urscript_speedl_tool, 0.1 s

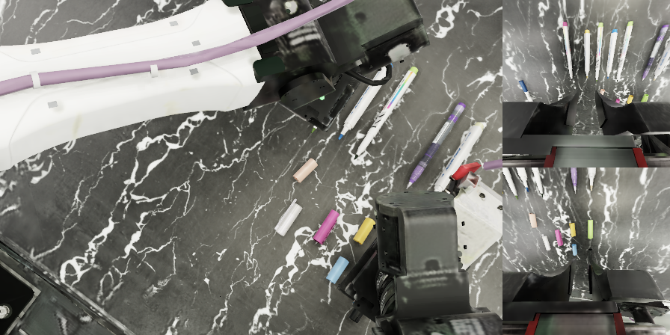R 121 692 19, 12 93 35, 81 11 -57, 26. L 48 674 218, 18 92 35, 83 5 -55, 32. Camera 760, -2 98 19, 100 2 0

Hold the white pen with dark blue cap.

speedl(in_tool([0.044, -0.033, 0.014, 0.25, -0.01, 0.11]), a=5) # right
rq_move(148) # right
speedl(in_tool([-0.053, -0.132, -0.020, 0.02, -0.05, -0.02]), a=5) # left
rq_move(164) # left
